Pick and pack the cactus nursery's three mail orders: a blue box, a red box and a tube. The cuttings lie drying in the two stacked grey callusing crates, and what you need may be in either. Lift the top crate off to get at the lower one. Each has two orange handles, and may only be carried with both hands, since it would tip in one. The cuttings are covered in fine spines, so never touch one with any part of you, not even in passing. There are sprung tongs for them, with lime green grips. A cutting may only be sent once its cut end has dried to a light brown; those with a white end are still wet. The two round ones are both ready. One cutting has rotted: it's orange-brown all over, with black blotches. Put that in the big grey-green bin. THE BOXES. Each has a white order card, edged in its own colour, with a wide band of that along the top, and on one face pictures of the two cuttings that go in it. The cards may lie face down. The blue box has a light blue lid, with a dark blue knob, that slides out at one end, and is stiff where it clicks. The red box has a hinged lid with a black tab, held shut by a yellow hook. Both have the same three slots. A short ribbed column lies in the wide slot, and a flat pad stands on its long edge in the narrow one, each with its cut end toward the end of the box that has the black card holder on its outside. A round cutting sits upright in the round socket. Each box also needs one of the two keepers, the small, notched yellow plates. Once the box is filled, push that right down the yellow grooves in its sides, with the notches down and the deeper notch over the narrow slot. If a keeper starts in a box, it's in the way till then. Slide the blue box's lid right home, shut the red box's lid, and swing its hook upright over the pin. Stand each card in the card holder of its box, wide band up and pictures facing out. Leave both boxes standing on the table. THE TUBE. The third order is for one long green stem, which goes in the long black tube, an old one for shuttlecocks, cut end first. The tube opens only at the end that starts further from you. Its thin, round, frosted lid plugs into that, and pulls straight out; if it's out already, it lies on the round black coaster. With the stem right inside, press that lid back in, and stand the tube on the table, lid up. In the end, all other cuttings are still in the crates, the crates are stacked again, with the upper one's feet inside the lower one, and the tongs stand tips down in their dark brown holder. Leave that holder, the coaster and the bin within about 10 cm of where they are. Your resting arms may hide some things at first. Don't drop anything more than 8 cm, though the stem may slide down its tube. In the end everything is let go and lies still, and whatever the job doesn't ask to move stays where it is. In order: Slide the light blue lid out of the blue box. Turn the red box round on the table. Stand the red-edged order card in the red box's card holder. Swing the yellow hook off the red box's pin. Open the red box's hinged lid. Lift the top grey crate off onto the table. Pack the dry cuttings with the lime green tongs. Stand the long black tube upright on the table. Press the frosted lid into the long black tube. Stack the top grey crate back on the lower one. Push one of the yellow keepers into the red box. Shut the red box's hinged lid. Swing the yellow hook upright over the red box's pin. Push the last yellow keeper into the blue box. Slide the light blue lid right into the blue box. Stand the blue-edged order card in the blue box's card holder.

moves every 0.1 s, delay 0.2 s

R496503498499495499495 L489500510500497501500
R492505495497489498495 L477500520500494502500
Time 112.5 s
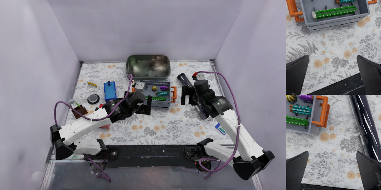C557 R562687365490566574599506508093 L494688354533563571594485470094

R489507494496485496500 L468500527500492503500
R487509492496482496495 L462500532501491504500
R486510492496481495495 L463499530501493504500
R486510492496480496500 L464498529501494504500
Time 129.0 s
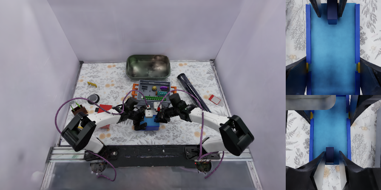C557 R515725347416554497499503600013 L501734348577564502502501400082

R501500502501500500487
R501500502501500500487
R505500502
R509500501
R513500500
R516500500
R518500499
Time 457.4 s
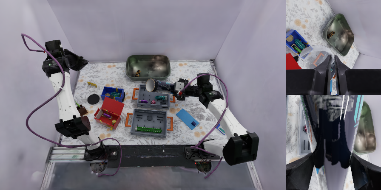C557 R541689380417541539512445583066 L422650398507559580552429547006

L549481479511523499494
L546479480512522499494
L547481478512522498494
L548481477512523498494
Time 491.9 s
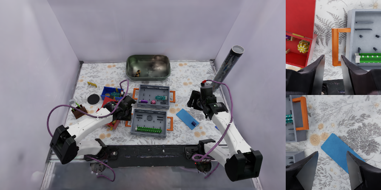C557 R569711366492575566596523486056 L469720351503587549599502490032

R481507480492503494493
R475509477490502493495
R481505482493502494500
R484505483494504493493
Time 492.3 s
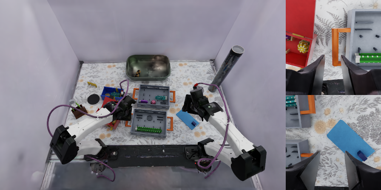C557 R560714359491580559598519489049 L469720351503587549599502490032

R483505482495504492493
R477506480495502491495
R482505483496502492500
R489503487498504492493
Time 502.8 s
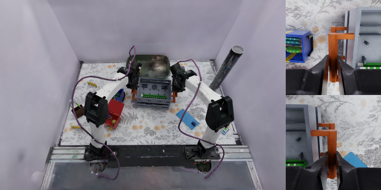C557 R551713395505588548600499491015 L479712402501587549599504491015

R499498499 L502500499
R498498499 L502500499
R499498499
R499498499
R499498499
R499498499
R499498499
R499498499
R499498499
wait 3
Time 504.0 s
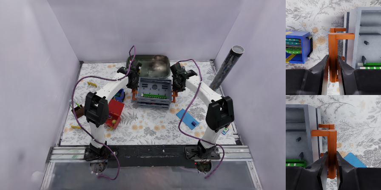C557 R551712396505587549600499491015 L480712402502587550600503490015

hold
R498504499 L498505499
R497509499 L497510499
R497512499 L497513499
R497515499 L498516498
R496514500 L497512498
R495514500 L497511498
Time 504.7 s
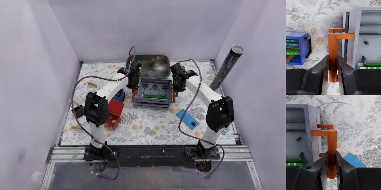C557 R552713395506587548600498491015 L480714402504587549599501490015

R495514501 L496511499
R495513501 L496510499
R495513501 L496510499
R495514501 L496510499
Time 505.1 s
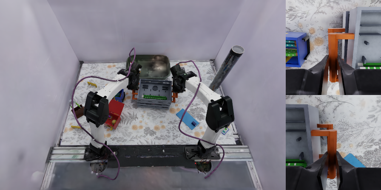C557 R552716395506587548600498491015 L480716402504587549599501490015

R495514501 L496510498
R495512501 L496508498
R495510500 L496505498
R495509500 L495505498
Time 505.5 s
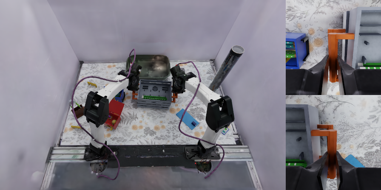C557 R552717395506587549600498491015 L480718402504587550600501490015

R495509500 L495504498
R496508499 L496504498
R496507499 L496503498
R497505499 L497502498
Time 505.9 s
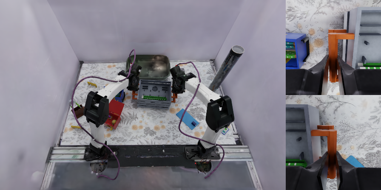C557 R551718396505587549600499491015 L480718402503587550600502491015

R498504499 L497501498
R498504499 L498501498
R498503499 L498501498
R498503499 L499501498
R498503499 L499501497
R498503499 L499501497
R498503499 L499501498
R499503499 L499501498
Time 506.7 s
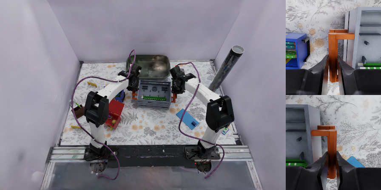C557 R551718396505587549600500491015 L479719402503586550600502491015

R499503499 L499501499
R499503499
R500503499
R499503499
R500503499
R500503499
R500503499
R500503499499501500521 L500501499499500500521
R500503499499500500521 L500501499499500500521
R500503499499500500520 L500501499499500500520
R508503499498501497500
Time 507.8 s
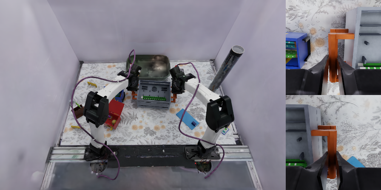C557 R548718396502587550600502492033 L479719402503587550600502491033

R510503499498502497500
R510503499498502497500
R509503499498502497500
R507483496498501498500 L499482498
R506463493 L500463495
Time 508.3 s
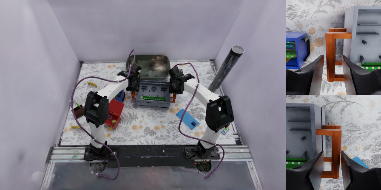C557 R548719396502587550600502492034 L479719401503587549600502491035

R511455482498495500500 L488456500501494500500
R517454474498490503500 L475457505502489500500
R519468470497489503500 L472473503500488501500
R523477465498485504500 L461483505500483502500
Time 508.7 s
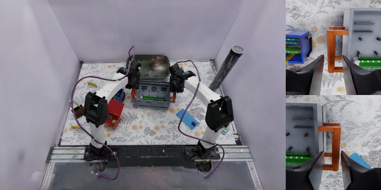C557 R548712394500588547600503494035 L479710402503587550600501492035

R523488461498481504500 L455486511502480502500
R520496464498481503500 L461489512503481501500
R520493466501480505500 L457488515504479501500
R518490467504478506500 L456488517505478501500
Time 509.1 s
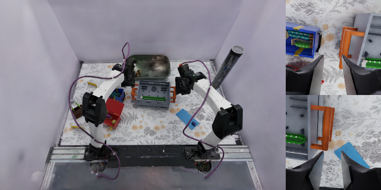C557 R556708384490589544599509505035 L468709403494588547600503506035

R516492470505480506500 L462488516505481501500
R516490471509479506500 L458490518505479502500
R515491472511477507500 L456493518504479503500
R513494476510479506500 L461495516503481503500
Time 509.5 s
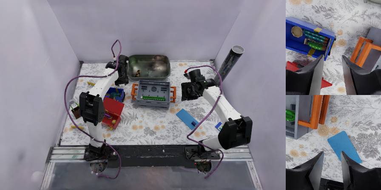C557 R562707374478588542597515519035 L457707406486587547597503523035

R513497476513479506500 L457498517502479503500
R511501476515478506500 L454501516502478503500
R510505477514480505500 L459500515502480503500
R510509478517480504500 L456500515502479503495
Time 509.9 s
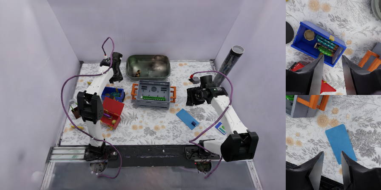C557 R568708365465583544592520534035 L447705411478586546592503540035

R509513480520479504500 L455499516502479504495
R508517481518481504500 L460499515503481503500
R508519483520483503505 L456503514502480504500
R506521486523483502505 L455506513502479504500
